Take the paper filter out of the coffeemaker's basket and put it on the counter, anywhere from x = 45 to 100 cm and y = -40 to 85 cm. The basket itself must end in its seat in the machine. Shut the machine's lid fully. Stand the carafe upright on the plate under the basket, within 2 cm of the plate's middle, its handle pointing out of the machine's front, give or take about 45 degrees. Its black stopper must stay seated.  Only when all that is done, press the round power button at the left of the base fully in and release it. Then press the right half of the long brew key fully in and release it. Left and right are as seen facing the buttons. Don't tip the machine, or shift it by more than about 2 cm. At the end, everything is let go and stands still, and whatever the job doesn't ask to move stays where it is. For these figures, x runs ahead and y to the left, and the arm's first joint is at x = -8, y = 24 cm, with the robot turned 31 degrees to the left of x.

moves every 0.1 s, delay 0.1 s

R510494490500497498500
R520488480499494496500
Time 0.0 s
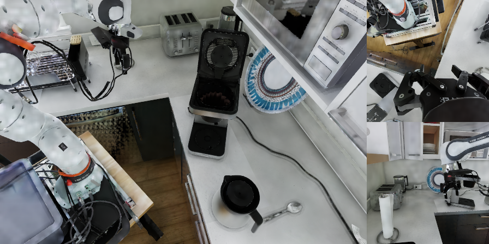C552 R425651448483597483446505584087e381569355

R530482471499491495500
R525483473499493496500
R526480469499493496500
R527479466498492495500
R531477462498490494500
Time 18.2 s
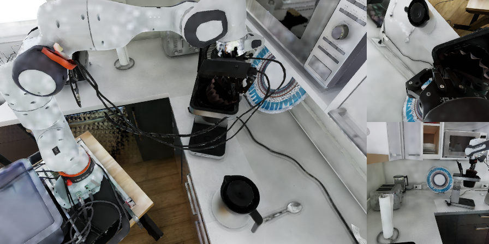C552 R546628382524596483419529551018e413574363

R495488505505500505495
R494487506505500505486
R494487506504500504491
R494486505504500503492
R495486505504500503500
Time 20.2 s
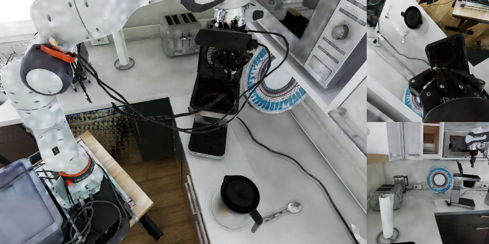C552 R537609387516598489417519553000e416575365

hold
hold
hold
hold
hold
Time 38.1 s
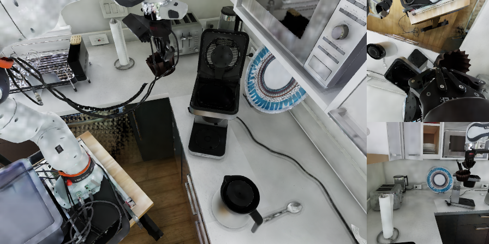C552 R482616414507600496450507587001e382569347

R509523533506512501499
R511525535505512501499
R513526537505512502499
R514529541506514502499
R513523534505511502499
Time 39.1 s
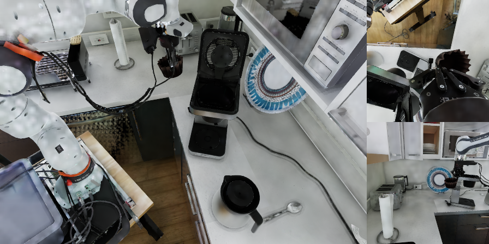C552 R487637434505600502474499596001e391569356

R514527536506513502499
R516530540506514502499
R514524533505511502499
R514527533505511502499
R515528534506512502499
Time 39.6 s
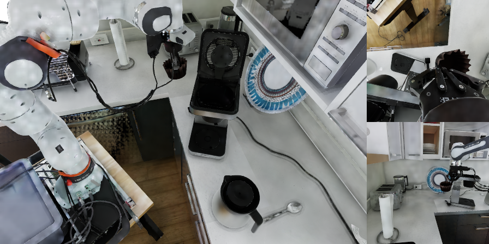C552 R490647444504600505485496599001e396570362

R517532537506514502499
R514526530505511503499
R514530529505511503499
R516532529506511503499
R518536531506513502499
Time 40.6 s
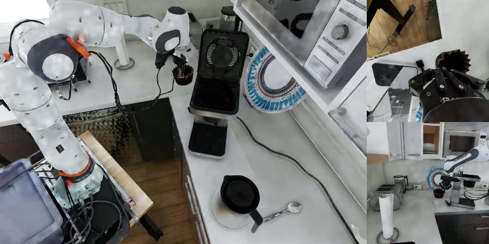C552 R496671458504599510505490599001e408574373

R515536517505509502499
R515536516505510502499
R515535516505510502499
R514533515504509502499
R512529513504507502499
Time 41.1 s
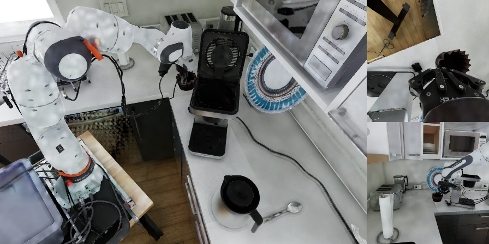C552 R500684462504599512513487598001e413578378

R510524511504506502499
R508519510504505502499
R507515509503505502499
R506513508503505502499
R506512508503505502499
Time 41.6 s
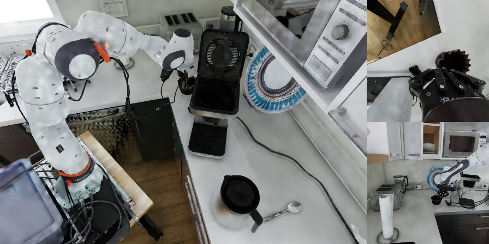C552 R501693463504599513515487598001e417580382

R506512508503504502499
R506512508503504502499
R506511508504504501499
R506508508504504501499
R505505508503504502499
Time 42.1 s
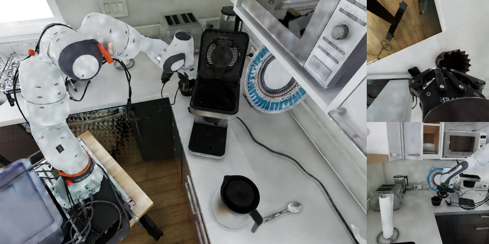C552 R501696463504599512516487598001e418581383

R504503507503504502499
R504502507503504502499
R504501507503504502499
R505501506503503501499
R505501505
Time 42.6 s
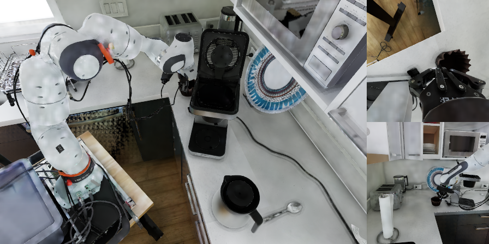C552 R501697464503599514518486597001e418582383

R505501503
R505500502
R503500501
hold
hold
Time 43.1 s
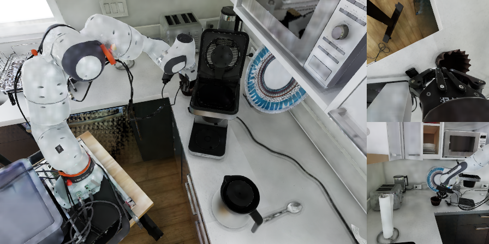C552 R502697465503599516520484597001e419582383

hold
R499502500
R499505499
R500506499
R500509499
R500510499
R500509499
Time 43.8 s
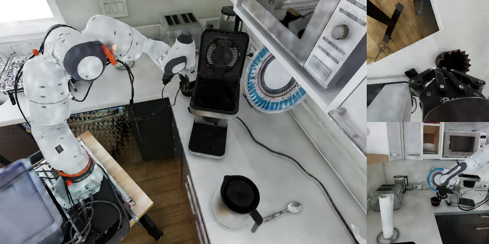C552 R502698465503599515520484597001e420583384

R500509499
R499509499
R499508499
R499508499
R499509499
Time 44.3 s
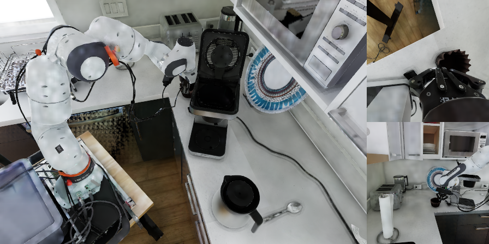C552 R503702466503599515520484597001e421584385

R499508498
R498509498
R498511498
R498512497
R497512497
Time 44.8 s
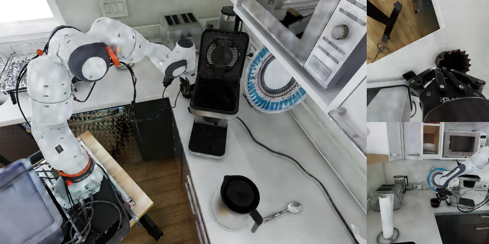C552 R503703466503599516520484597001e422584386

R500500500500500500499
hold
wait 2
R500500500500500500540
R500500500500500500540
R500500500500500500540
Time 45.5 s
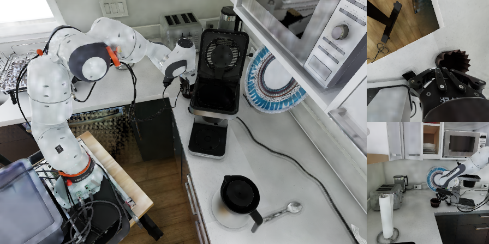C552 R503703466503599516520484596008e422585386

R500500500500500500534
R500500500500500500524
R500500500500500500515
R500500500500500500505
hold
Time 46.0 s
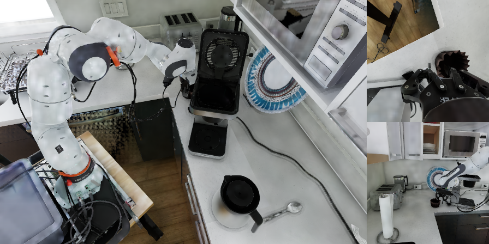C552 R503703466503599516521484596046e421584385

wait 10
R499483497
R498465494
R492445489
R484430483
R477420477499500501505
R472418474499500501505
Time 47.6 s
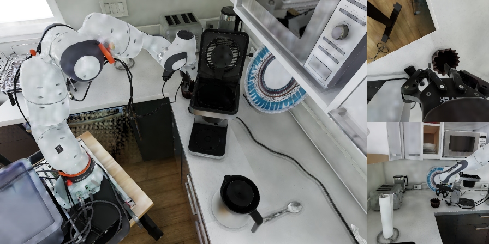C552 R503693467504598517520482596046e419582383

R469420472498501500507
R467423470
R467427469
R467429468497500500500
R475452473497500499500
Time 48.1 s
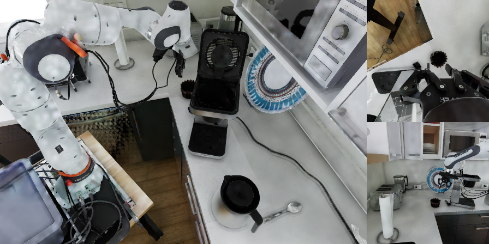C552 R495660461503598519520481596054e405573371

R484473478496501499500
R492492483496501499500
R496504486496501499500
R498507487496501499500
R498506488496501499500
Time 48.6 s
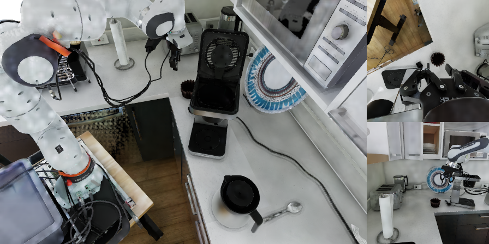C552 R490649458503598519520481596054e399571365

R499503490497501499500
R499500493
R498498496
R498497497
R498497498
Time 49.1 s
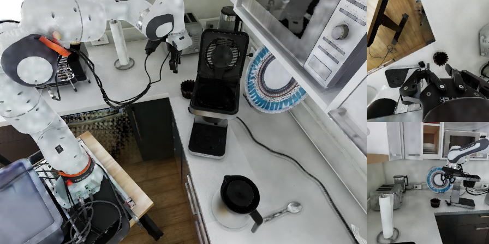C552 R490651455504599516521484596054e399570365

R498499499
hold
hold
hold
hold
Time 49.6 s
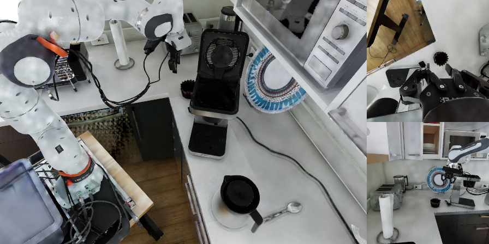C552 R490650455504599516521483596054e398570364

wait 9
R504495500500499499500e500500500
R509483495499498495500e495499497
R517464489498495489500e487497494
R524441480496493481500e477496490
R527420473493490474500e465495489
R526406467489489469500e455496492
R523400464484489466500e449498499
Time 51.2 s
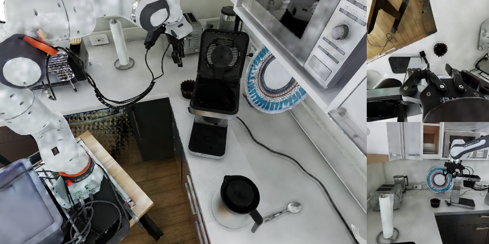C552 R497635450521597512513485598054e392570362

R518402465479489465500e447502508
R513410469475491467500e449505518
R509422475472492470500e454508525
R506436481472494474500e462510529
R505452487475495480500e471510529
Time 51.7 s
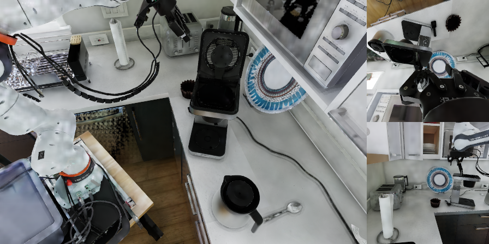C552 R503600439560580495501506600054e375570363

R505469491481497487500e481508524
R506482495487497493500e490505517
R506491497492498496500
R507495498495498498500
R506496499496498499500
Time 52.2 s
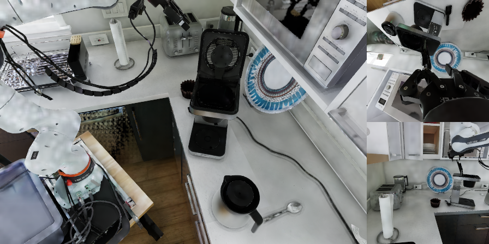C552 R503591436571568484502522598054e368572369

R506497500496497499500
R505497501497497499500
R504497502498498499500
R503497502
R501498502
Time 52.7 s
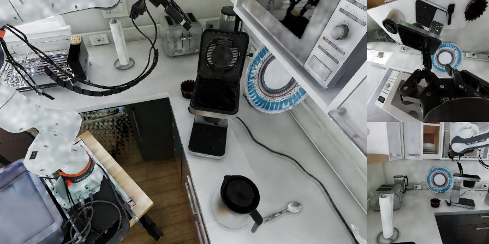C552 R504590436572567483500525597054e368572370

R501499502
R500500501
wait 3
R513504495
R527507491
R532509489
R540512487
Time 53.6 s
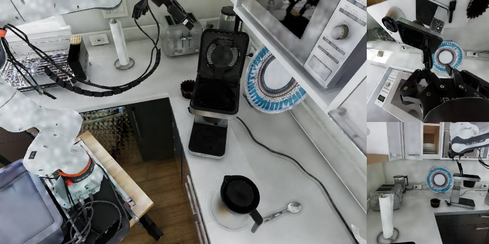C552 R506590435573566483500525597054e368572371

R544513486
R540510489
R528505483508502502500
R516499477515504502500
R504496470522507503500
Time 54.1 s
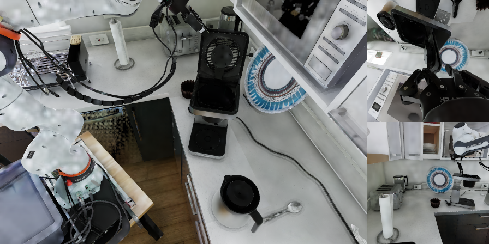C552 R521593428572568484502521598054e377571370

R496495466525508503500
R489500464525508504500
R484505464525507504500
R482511464525507505493
R482516463526506505493
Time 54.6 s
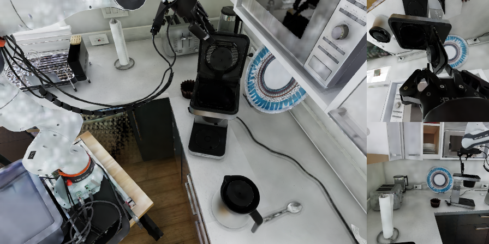C552 R523589415568574499511491599053e373571366

R482521463526506506491
R482525463526505507500
R482530465526504507494
R483533466527503508500
R483539469527501508500
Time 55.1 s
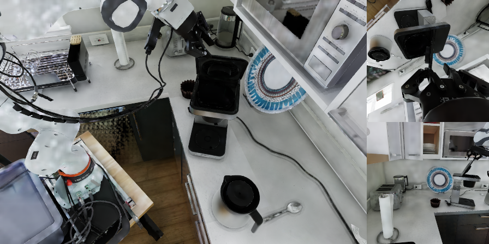C552 R521592401563576516520464591043e367571361

R484543471527500508500
R486536483520500506500
R487539487519499506500
R487541490520498506500
R488537495518497506500
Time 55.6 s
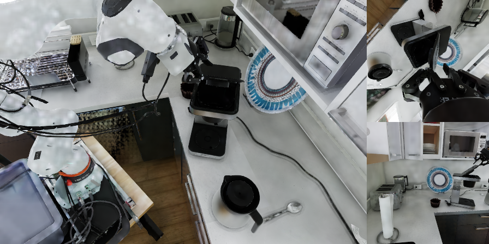C552 R518603387557573538527440576040e363572354

R489542494519496506500
R490545497520496506500
R490545496520496506500
R490545495518496507500
R489534490513496506500
